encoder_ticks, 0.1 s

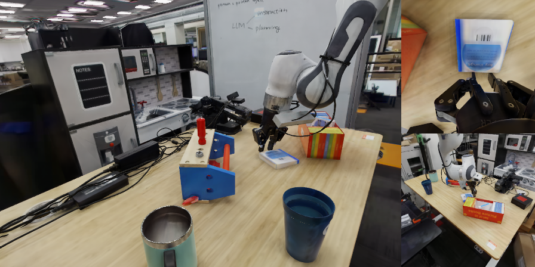R joints -33 55 14 -106 -48 167 50, 613 -144 21, 18 -3 -98, 50 87 7, 36. Camera 310 562 386, 61 -70 -36, -77 -64 -6
1678,2678,2213,844,1503,3954,2612,36

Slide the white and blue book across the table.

1669,2660,2224,815,1504,3950,2597,36
